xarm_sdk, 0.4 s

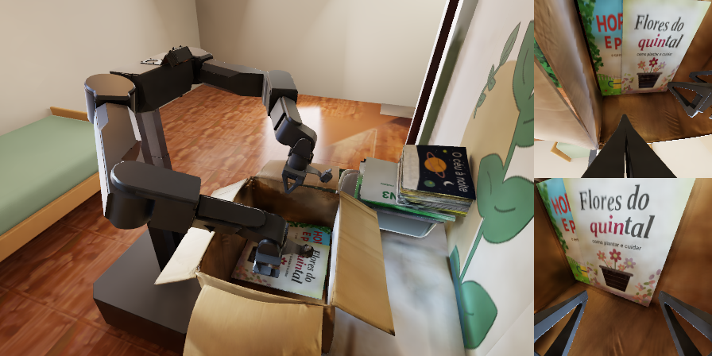R 491 -257 114, -14 37 -92, 10 -92 -39, 100. L 483 -84 218, -22 -12 -97, 10 -99 10, 0. Camera 682 -800 768, -29 77 -56, 94 35 0
right.set_servo_cartesian([491.2, -256.6, 114.3, -157.0, 5.3, 8.7])
right.set_gripper_position(846)
left.set_servo_cartesian([483.4, -84.3, 218.1, 173.9, 13.4, 4.4])
left.set_gripper_position(0)

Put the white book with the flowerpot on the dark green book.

right.set_servo_cartesian([496.3, -264.5, 98.0, -154.3, 1.6, 5.8])
right.set_gripper_position(844)
left.set_servo_cartesian([482.0, -87.7, 156.8, 178.4, 4.8, 4.4])
